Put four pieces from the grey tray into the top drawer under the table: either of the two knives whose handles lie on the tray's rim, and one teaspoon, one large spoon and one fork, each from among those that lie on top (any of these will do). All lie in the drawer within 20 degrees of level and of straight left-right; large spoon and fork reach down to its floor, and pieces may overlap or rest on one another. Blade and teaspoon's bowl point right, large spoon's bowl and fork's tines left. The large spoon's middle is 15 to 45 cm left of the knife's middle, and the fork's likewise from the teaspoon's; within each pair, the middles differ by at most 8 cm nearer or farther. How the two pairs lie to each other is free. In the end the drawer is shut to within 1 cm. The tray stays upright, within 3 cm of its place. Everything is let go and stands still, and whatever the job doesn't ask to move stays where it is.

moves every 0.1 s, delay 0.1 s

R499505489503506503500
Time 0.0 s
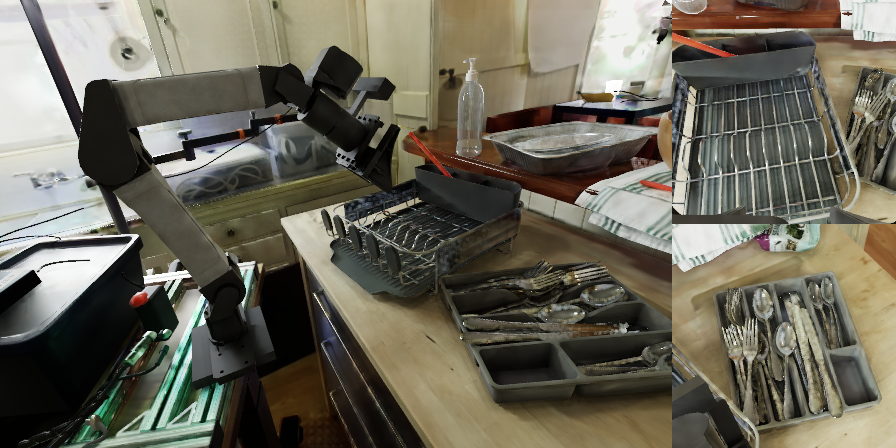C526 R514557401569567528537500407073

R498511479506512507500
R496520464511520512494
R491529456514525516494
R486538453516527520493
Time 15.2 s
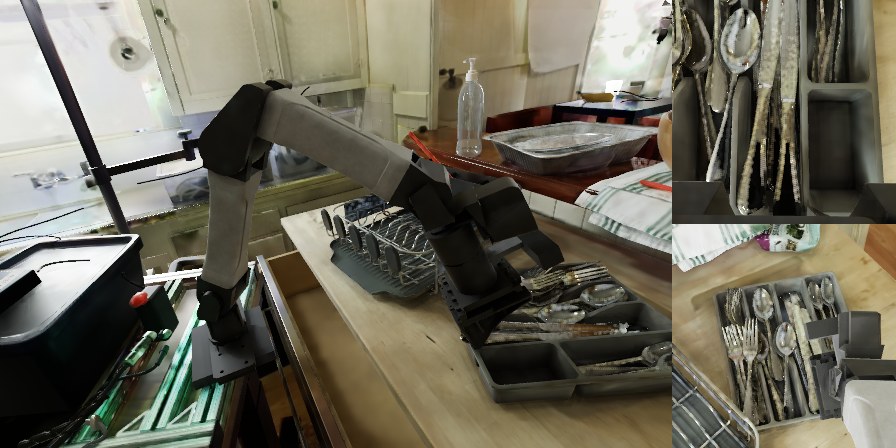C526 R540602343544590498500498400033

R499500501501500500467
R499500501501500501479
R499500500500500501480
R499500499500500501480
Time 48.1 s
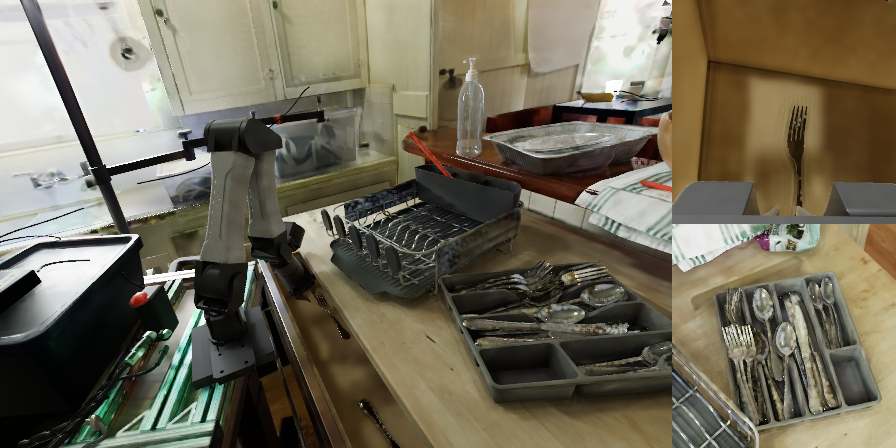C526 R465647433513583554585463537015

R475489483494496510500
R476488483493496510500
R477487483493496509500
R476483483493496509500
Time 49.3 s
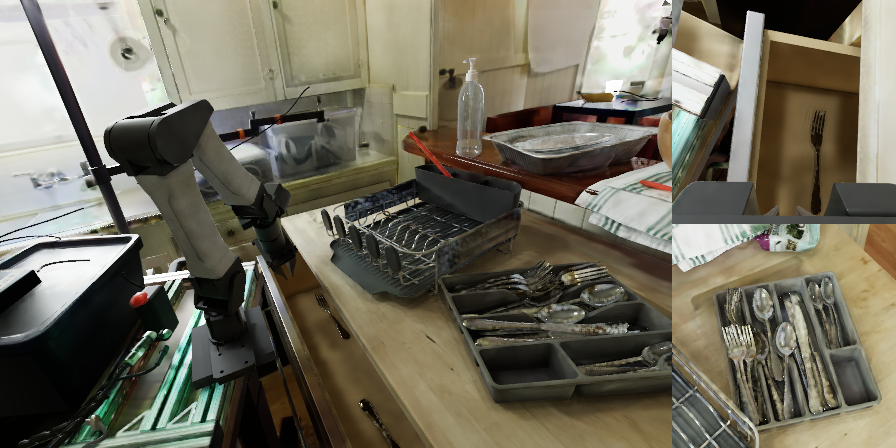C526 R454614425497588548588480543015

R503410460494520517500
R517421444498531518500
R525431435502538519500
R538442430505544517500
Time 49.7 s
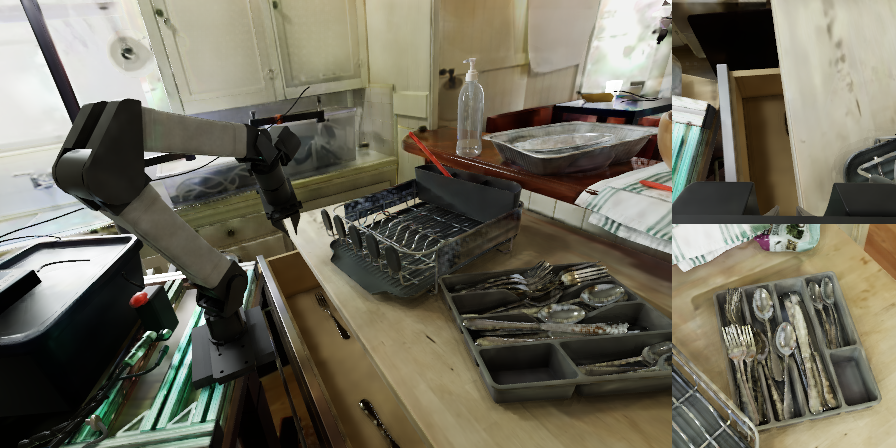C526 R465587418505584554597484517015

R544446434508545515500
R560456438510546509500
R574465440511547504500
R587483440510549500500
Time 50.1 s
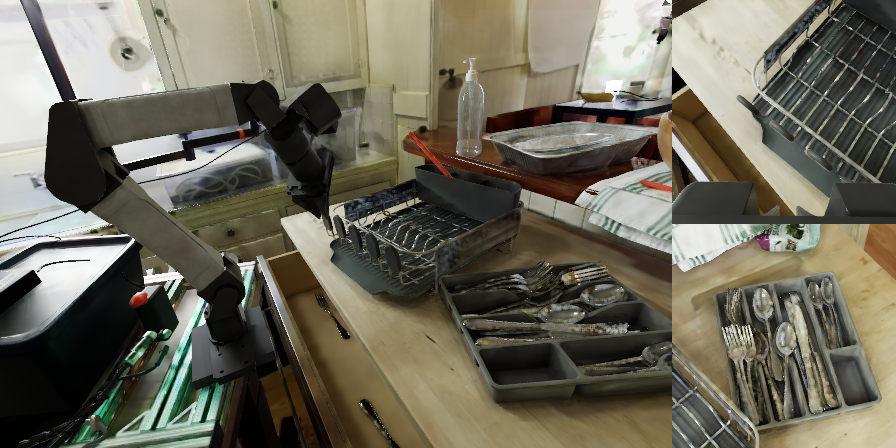C526 R488568395531580551590492458015

R597492440509551497500
R604497441508552493500
R610496438507554491500
R613501447506550490500
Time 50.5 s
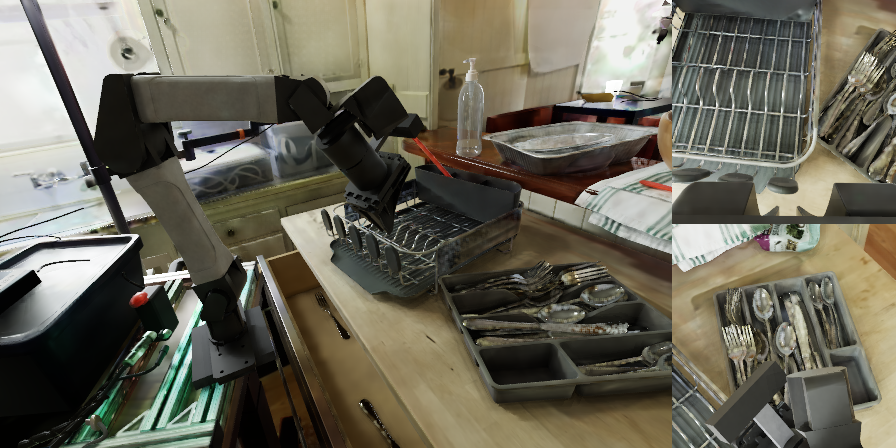C526 R521570371555578529549498413015

R614505455505546490500
R611517476503536491500
R607526491502529493500
R600531505502521494500
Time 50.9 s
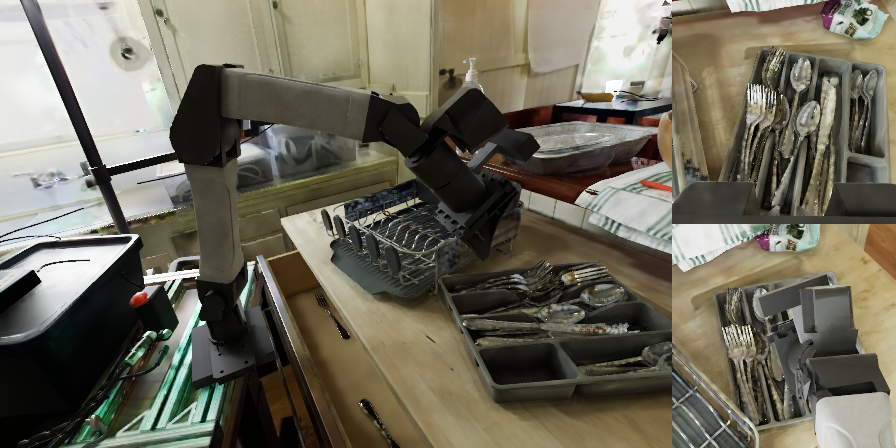C526 R552577359565576508514497401015

R594532512502516495500
R575531512502511495500
R559530510501507495500
R536525507501504497500
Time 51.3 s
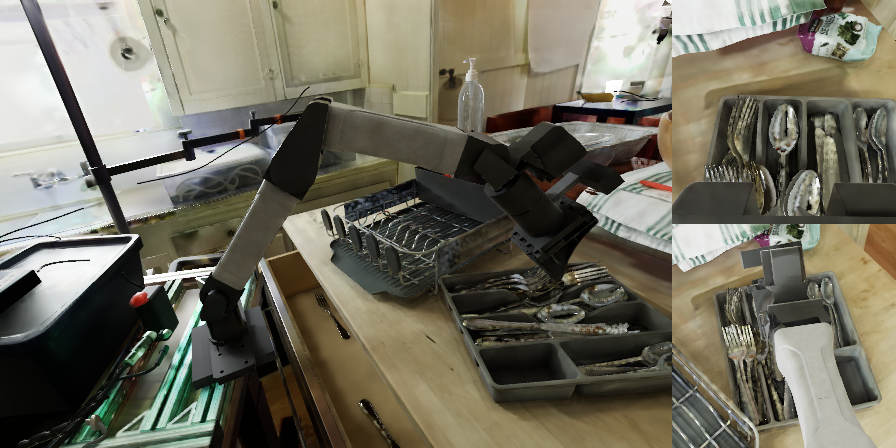C526 R583593361568573498500498400015

R524521506501502499500
R513510506
R508501507
R504497507
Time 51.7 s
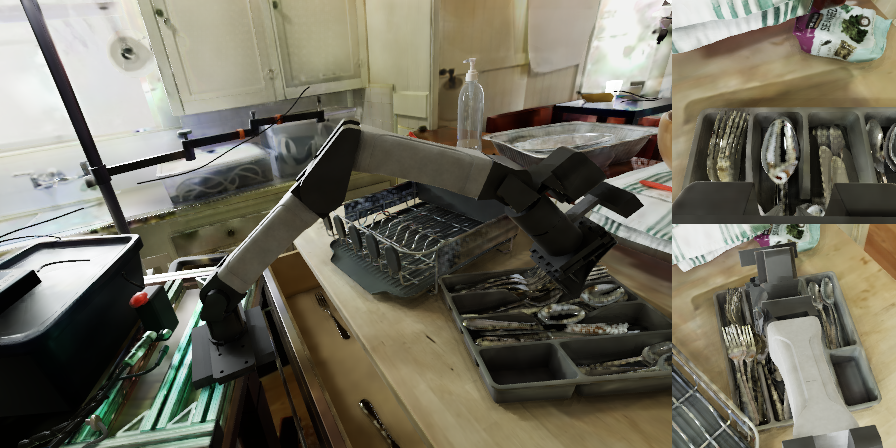C526 R589600361568574497498497400015

R503496507
R502498507
R502498507
R502498507
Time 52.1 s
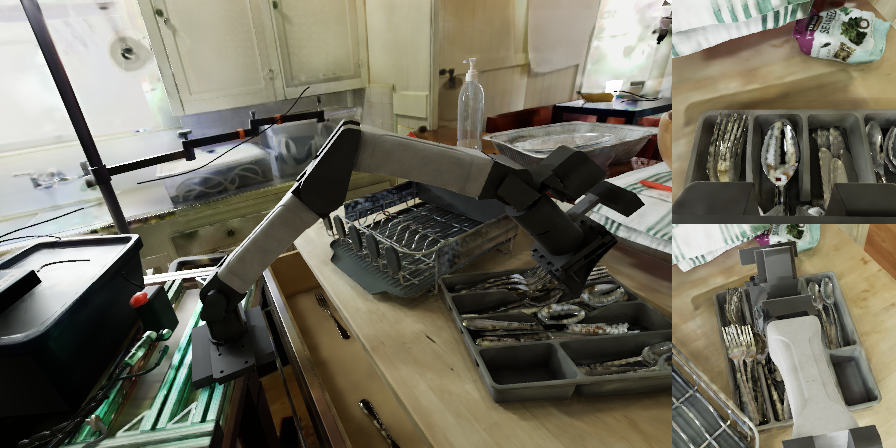C526 R589599361568573497498498400015

R502499506
R500501503
R499502500
R499503499
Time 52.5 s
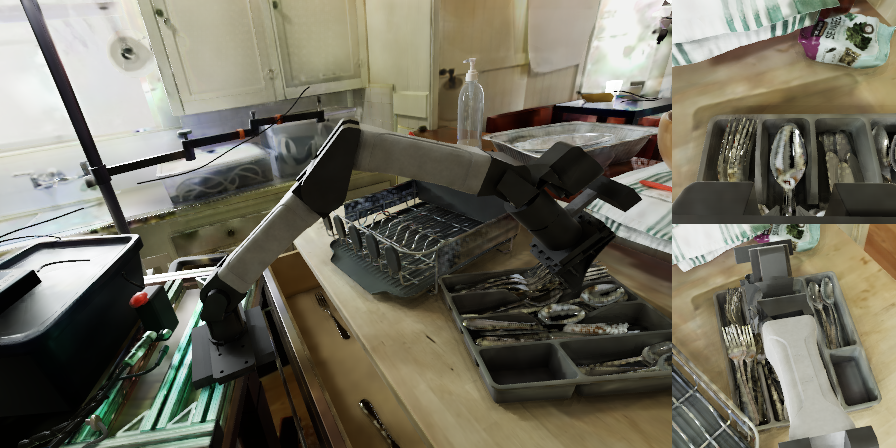C526 R590598363569572498498499400015

R499503498
R499503498
R499502498
R499502499
R499501499
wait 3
R499506498
R499512496
R499516496
R499519496
R499517496
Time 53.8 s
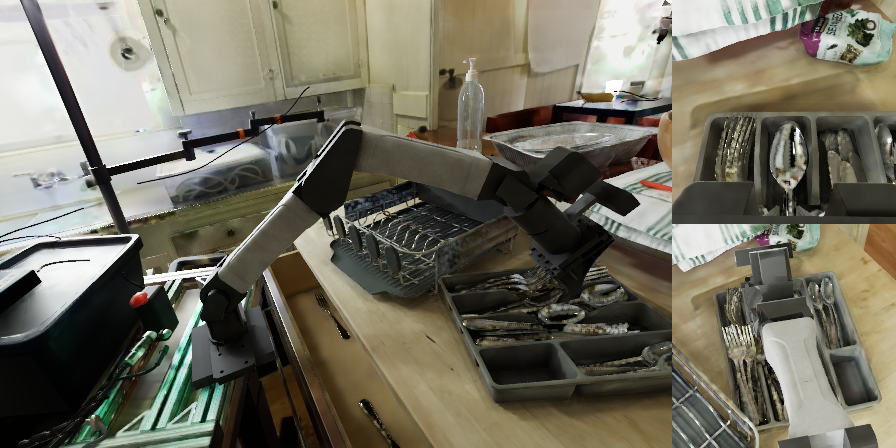C526 R590601363569573498498499400015

R500514496
R500510497
R500508498
R500507498
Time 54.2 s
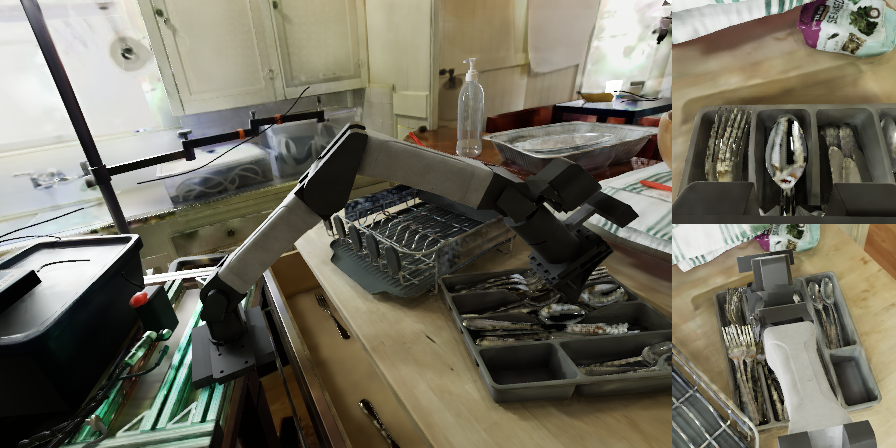C526 R590604363569573498498499400015

R499507498
R499506498
R498505498
R498505498
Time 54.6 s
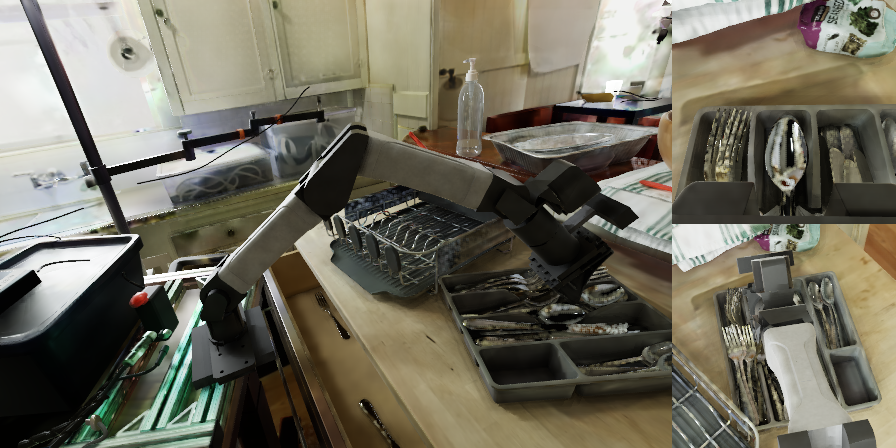C526 R590604363569572498498499400015

R498505498
R498504498
R499503498
hold
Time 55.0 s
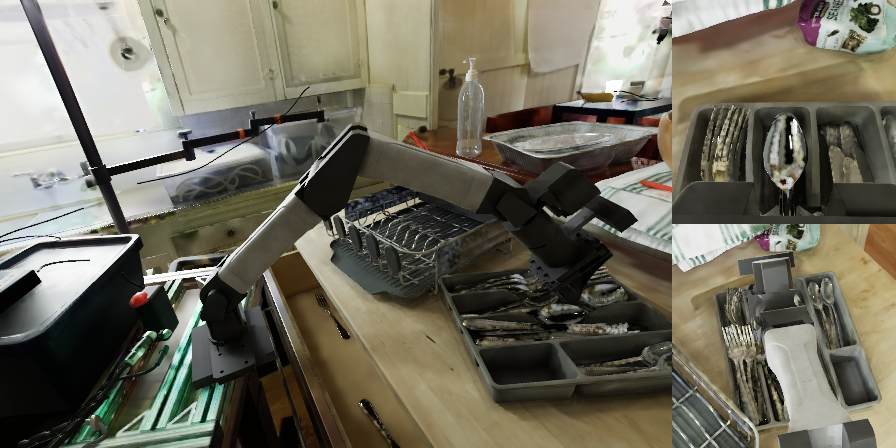C526 R589606362568573498498498400015

hold
hold
R500500500500499500485
R500500500500500500485
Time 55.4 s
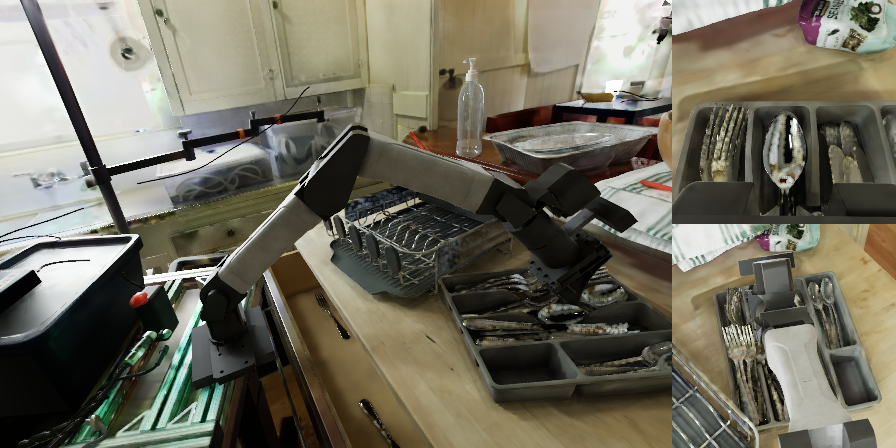C526 R590606362569573498499499400012

R500500499500500500492
R500500499500500500493
R500500499500500500493
R499493499
R498486499
R495472499
R493459500
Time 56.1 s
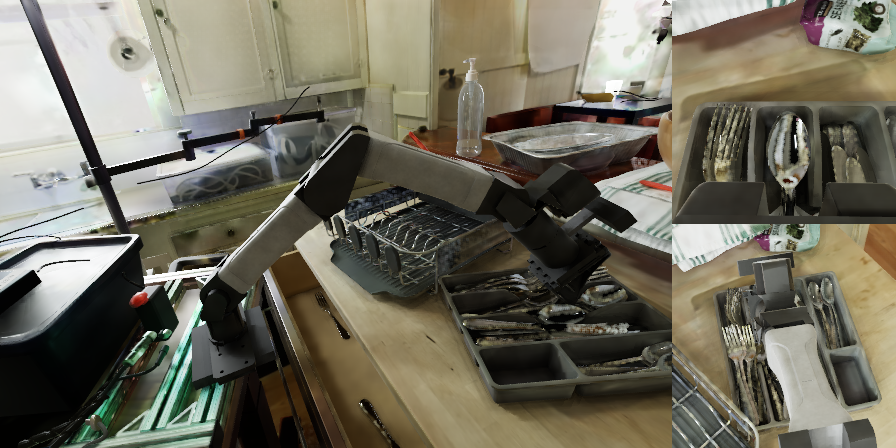C526 R589606363568573499499499400008

R486446500
R481434501
R481430501500500496493
R484431501500500494493
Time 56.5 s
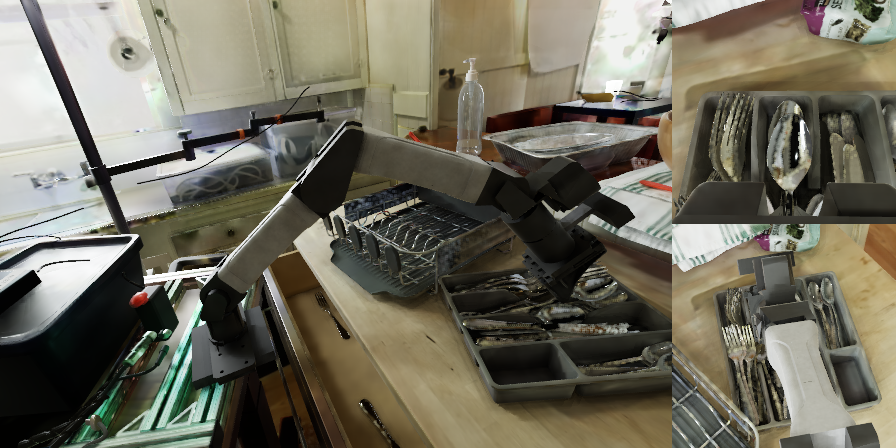C526 R585599363565576499500499400008

R489447501500501494493
R491466502500500497493
R491480503
R492484503
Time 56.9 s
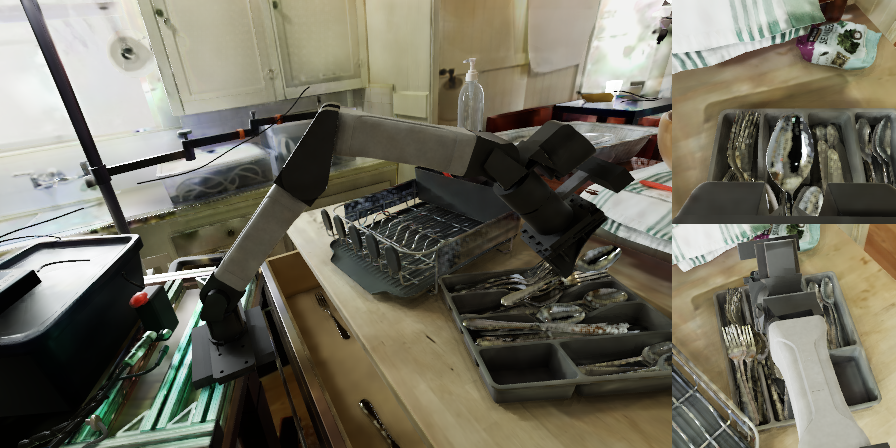C526 R584590362568573499499499400008

R493482503
R495480503
R496480503
R498480503
